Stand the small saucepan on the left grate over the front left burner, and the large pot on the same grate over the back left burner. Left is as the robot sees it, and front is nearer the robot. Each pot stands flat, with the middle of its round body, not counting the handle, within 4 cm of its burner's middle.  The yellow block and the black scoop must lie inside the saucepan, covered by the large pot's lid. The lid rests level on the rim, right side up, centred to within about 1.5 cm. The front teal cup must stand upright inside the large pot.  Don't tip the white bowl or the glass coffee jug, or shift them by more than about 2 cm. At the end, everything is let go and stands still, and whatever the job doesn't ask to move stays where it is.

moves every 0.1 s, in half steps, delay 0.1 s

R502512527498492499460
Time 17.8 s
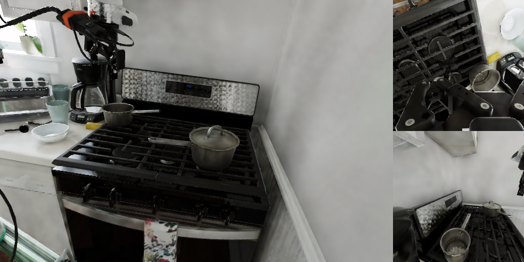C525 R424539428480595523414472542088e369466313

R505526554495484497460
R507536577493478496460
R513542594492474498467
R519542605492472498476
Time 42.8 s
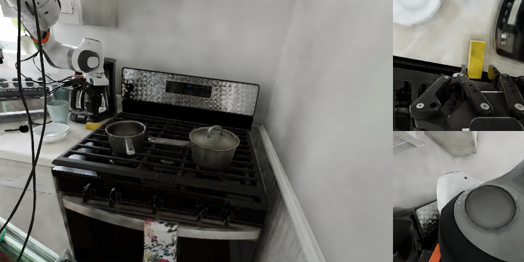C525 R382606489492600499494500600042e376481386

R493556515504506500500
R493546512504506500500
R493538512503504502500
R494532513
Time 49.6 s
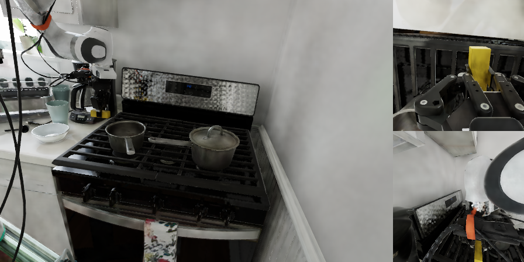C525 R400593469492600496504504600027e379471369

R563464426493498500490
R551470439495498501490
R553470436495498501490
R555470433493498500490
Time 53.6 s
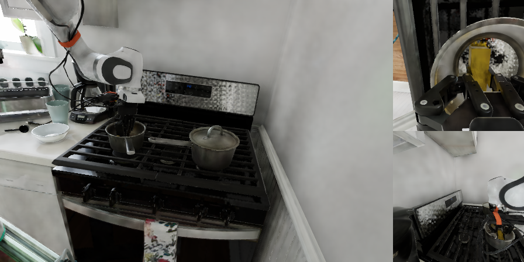C525 R436606436493599486512515598027e388470365

R497500498
R497500498
R497500498
R497500498
R497500498
R497500498
R497500498498500499514
R497498498498500499512
R498498499498500499512
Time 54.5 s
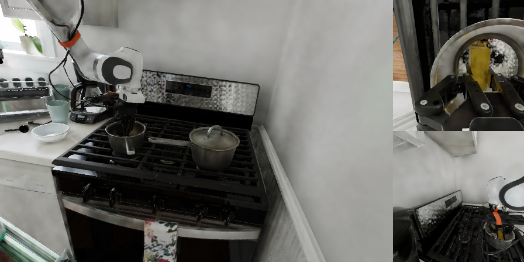C525 R435606436492599486512515598031e388470365

R498498499500500500505
hold
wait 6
R492454505
R486410512
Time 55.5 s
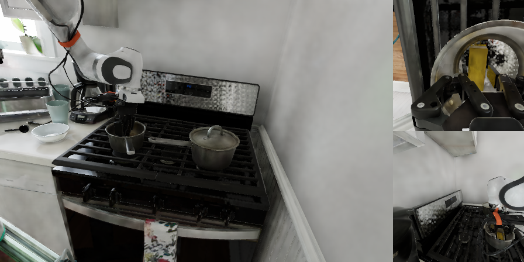C525 R435606436492599486512515598039e387470364

R459382517509500501500
R439370519519498500500
R417404510528498496500
R402444499535498496500
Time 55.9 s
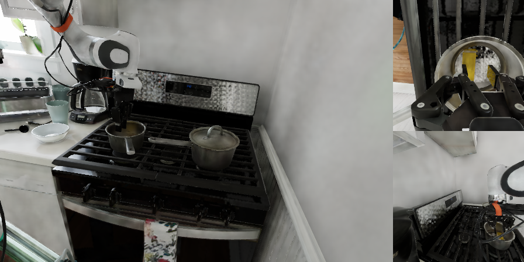C525 R430591441491599491511510599039e385467356

R400480488535498496500
R399502486538500495500
R396510486540500496500
R400510491540502496500
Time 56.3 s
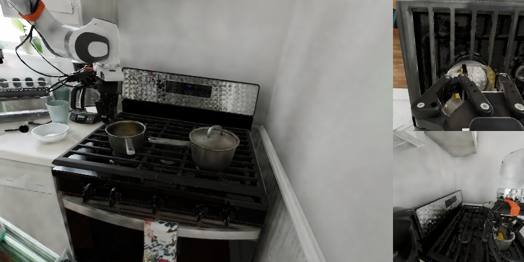C525 R417587442494600506509494599039e381464342

R397508492538502495500
R397508496537502497500
R394510497535500496500
R419508495527502498500
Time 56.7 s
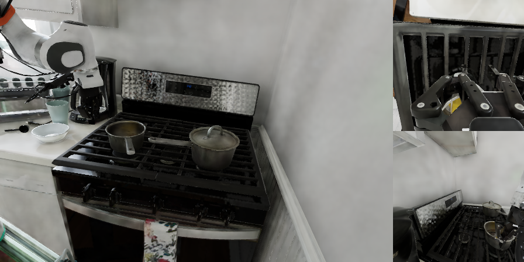C525 R403588443496597523507477597039e378463333

R422510497523502497500
R421510504521502496500
R411512507521502496500
R427512505518502497500
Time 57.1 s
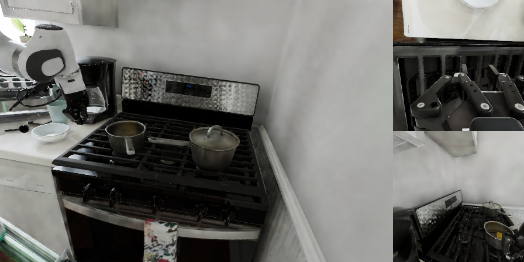C525 R390590444498594533506467594039e376463330

R426516507515502498500
R426520511511502497500
R418526516509502496500
R440526515508502495500
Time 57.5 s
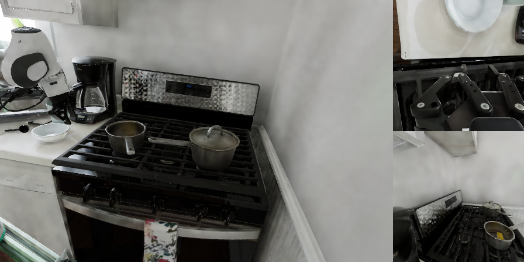C525 R378591446499592539504461592039e373463331

R443530517505502496500
R441534520503502495500
R445530521
R434530528498502499500
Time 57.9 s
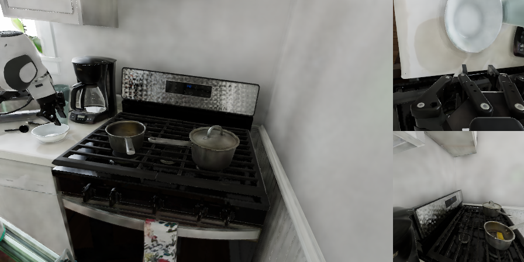C525 R367595447502591541503459591039e367463336

R425528534
R423526538496500502500
R417528537493500508500
R413526536489498510500
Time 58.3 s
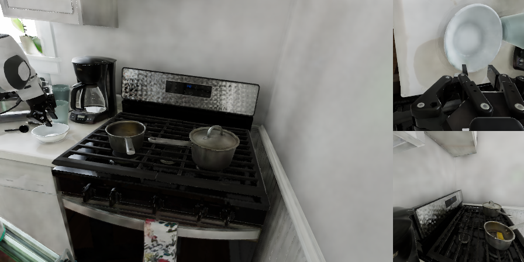C525 R356598450504592540502460592039e363464342

R407526538487498513500
R427520533488498512500
R425518532486498520500
R419518530482496526500
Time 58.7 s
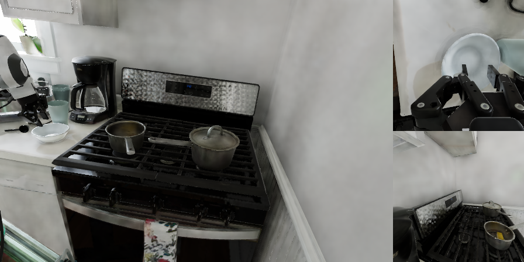C525 R344601453501594535502465594039e365465350

R405518529478494529500
R393516527473490537500
R387514525470486542500
R412510522477488538500
